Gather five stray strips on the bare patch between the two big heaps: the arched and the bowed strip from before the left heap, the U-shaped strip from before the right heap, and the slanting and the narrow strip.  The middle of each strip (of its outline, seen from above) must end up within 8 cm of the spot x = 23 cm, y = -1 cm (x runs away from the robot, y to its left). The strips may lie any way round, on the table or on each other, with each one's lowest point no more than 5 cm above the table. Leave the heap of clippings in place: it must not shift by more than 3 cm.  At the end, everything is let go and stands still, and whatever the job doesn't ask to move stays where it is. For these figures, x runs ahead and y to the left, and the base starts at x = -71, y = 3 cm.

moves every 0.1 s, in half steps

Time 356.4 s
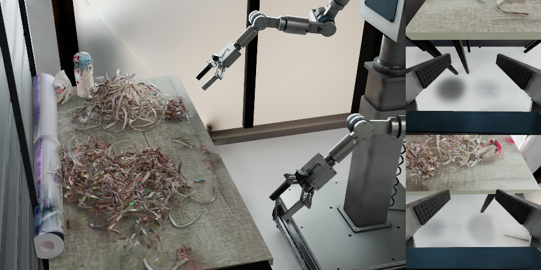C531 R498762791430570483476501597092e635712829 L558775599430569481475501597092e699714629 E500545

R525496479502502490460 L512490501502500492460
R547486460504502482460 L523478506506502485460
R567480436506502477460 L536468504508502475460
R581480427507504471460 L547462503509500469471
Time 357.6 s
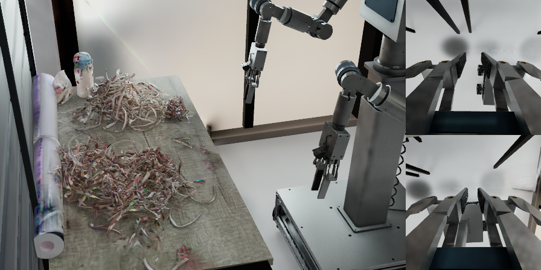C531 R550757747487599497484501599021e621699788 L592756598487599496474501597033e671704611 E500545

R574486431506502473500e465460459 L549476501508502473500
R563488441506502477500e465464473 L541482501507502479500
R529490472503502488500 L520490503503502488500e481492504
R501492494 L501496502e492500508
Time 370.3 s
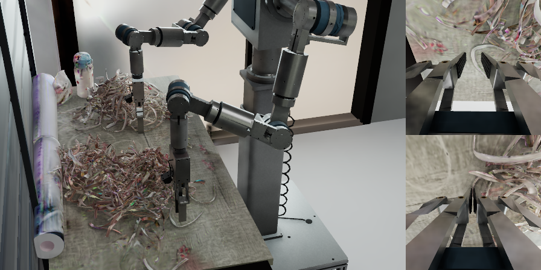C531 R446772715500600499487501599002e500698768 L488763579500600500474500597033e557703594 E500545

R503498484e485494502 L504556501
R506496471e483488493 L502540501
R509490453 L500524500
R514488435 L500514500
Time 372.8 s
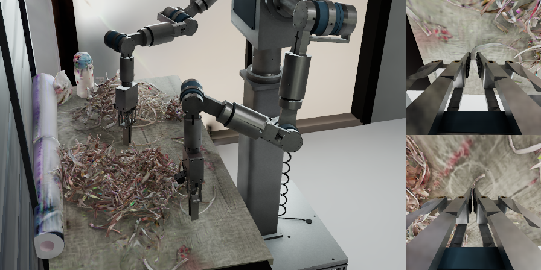C531 R436769688495600493545509589002e489682755 L498761577500600500474500597013e564705593 E500545

hold
hold
R500500500500500500518 L534490512
R500500500500500500519 L567482521500496500490
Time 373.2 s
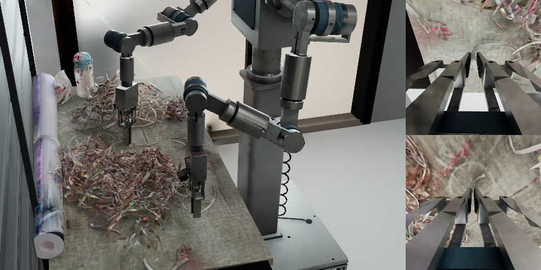C531 R436769688495600493545509589005e489682755 L499760578499600500474500597013e566706593 E500545

R504478501500500500515 L569480565
R505456504 L555478605501494498490
R528462518506492495500 L530488627501494496490
R551474533509486492500 L511496641502490494490e447494747
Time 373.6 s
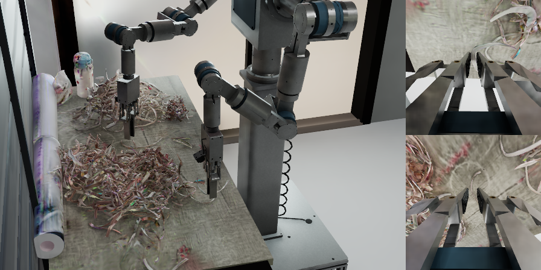C531 R440761690497600495541506591019e490684756 L511756600501600500470500595012e566712625 E500545

R575484549509482492500 L494498642501492498490e482482670
R593492560508476494500e528560548 L484500639500492500490
R601498567505474497500e533568564 L474500634501494502490e522502531
R599498568502474499500 L466502632501496504490e515504506
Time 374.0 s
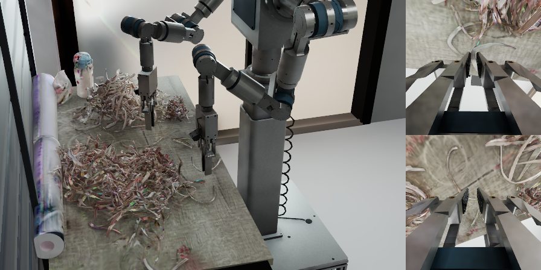C531 R459759703500600499525501597019e496695765 L506756629500600500463500593012e565710647 E500545

R601498567501474498500 L455504624
R601498567500474500500 L448502622500498500490
R599498566500476500500 L435500616500496500490e442488483
R598498564501476498500 L424500611500498500490e424482474
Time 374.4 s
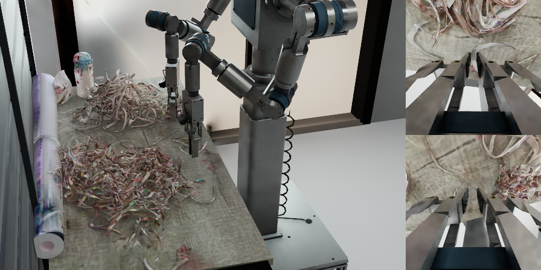C531 R480758716500600499506501600019e506706777 L494757655501600500459500591012e557708646 E500545

R579498552501480498500 L411502599500498500490
R560498543500484500500 L403500590500496500490
R531500522500492500500 L390502576499496502490e382440463
R510502507 L380506563499496502490e372420459
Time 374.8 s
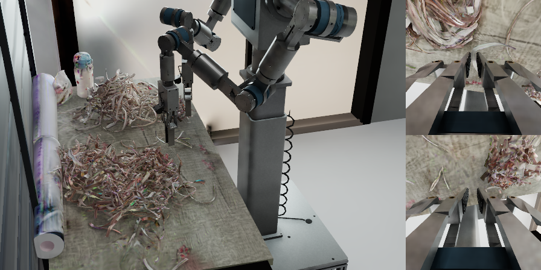C531 R490757724501600499497501600019e512710784 L476758672500600500456500590012e539700641 E500545

L374514540501496504490
L371518527504496509490
Re489498503 L391524516505496512490
Re489498503 L409528505504496514490e459456478
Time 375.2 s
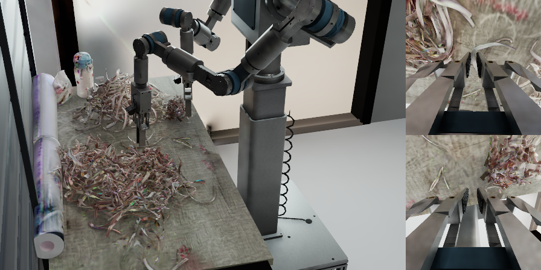C531 R490757724501600499497501600019e511710785 L448763679493600503453494588012e520684637 E500545

L448532499504498509490e476474476
L476534495
L494522498
L498506499
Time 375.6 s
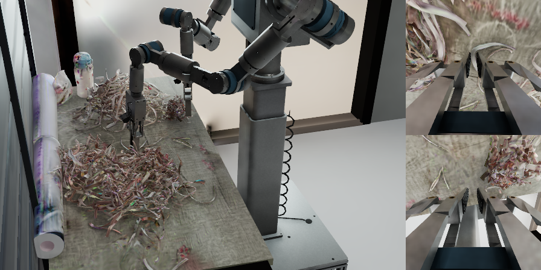C531 R490757724501600499497501600019e511710785 L443769678491600503452493588012e518682634 E500545

hold
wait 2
L500498500500500500522
L500498500500500500522
L504474499500500500519
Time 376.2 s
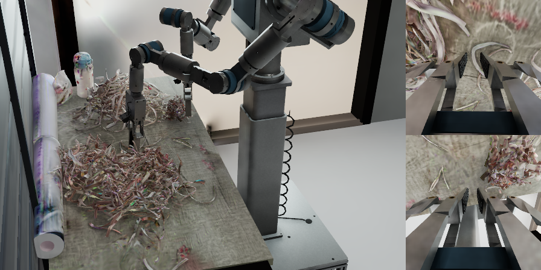C531 R490757724501600499497501600019e511710785 L443768678491599504453492588030e517682634 E500545

R500498500 L509448498e487484482
L545438494496500491500e490492476
L581436486494500486500
L605450474495500488500
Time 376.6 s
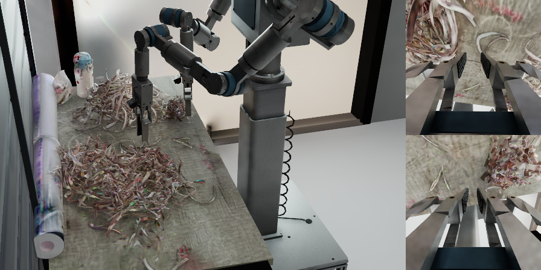C531 R490757724501600499497501600019e511710785 L454755677496600502452497588032e518683629 E500545

L616464461496500491500
L613486435
R500498500 L605498418
R494498455 L588504396498504499500
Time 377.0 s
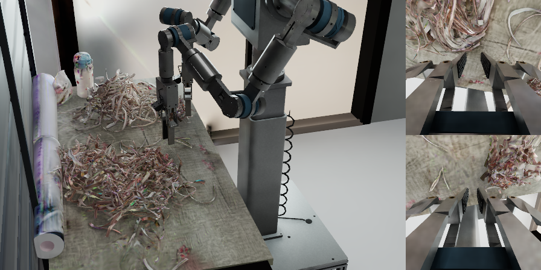C531 R490758723501600499497501600019e510709783 L477752663499600500453499588032e530694616 E500545

R488500411502498501500 L574504386500508500500
R486498398 L562502378500510500500
R486498404 L557502375498510499500e572522423
R493496446 L554502376498510499500e577518427
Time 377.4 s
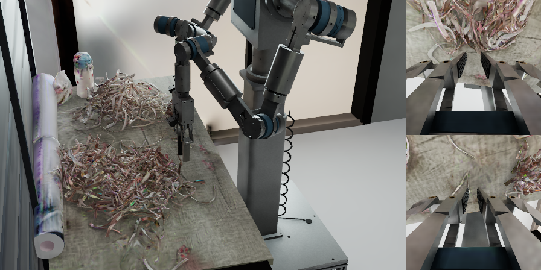C531 R487758704501600500496500600019e507703770 L490752637499600500460500592032e544699598 E500545

R499496483e479490494 L556504379501508498500
Re477494508 L561514382501508498500
L566526386500508500500
L561526409498508499500
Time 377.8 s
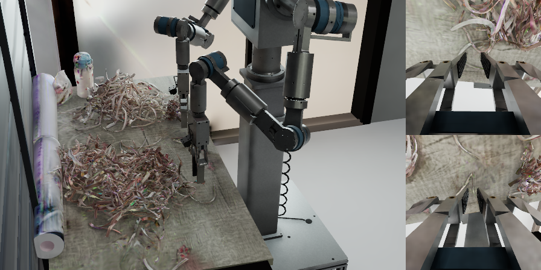C531 R487757702501600499496501600019e505700769 L502756613500600500467500594032e563698582 E500545

R501496502 L555518431e598466491
L531508465e557488510
R500506500 L512500493
R500514500
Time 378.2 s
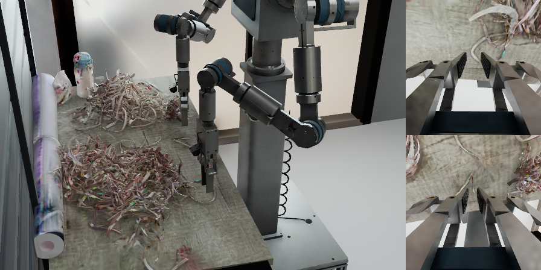C531 R487756702501600500496500600019e506696771 L508757607500600499468501595032e574696583 E500545

R500514500 Le498490485
R500510500 Le496482470
R500506500 Le496478463
R500504500 Le497480468
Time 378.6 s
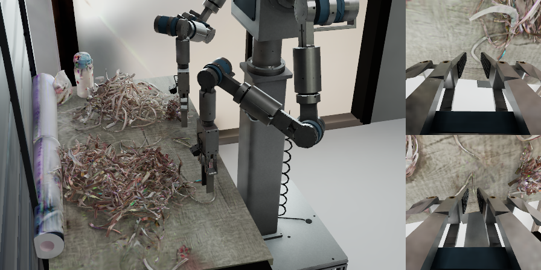C531 R487757702501600500496500600019e507696771 L508757607500600499467501595032e575697584 E500545

Le497480468
Le495480467
Le496480465
Le496478465
Le496478465
R501534502500502500500 L499534496500506500500
R501570504500504500500 L499570489500512500500
R500568506 L502568492500508500500
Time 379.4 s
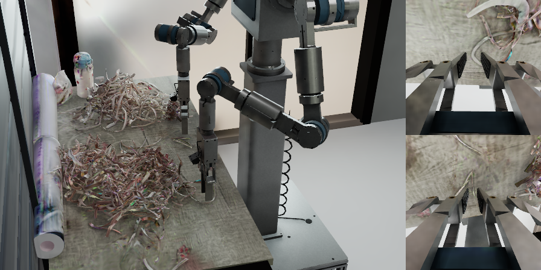C531 R488766702501600499497501600019e508698773 L507766606500600500472500596032e578697584 E500545

R501552504 L502554499
R502532501 L500534500
R502516501 L500516500
R500506500e490498505 L499504502
